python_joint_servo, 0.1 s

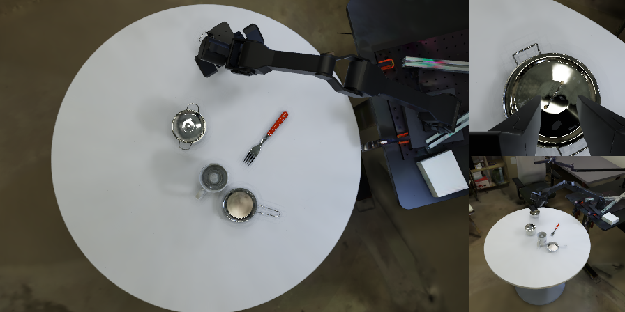R joints -24 156 127 -38 22 40, 516 -301 88, 18 -50 -85, -94 -35 1, 27. Camera 546 57 1468, -1 -3 -100, -99 17 0
arm.servo_j([-0.420, 2.714, 2.214, -0.661, 0.391, 0.704])
arm.gripper.move(0.027)

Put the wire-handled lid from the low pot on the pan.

arm.servo_j([-0.420, 2.711, 2.193, -0.638, 0.386, 0.697])
arm.gripper.move(0.028)
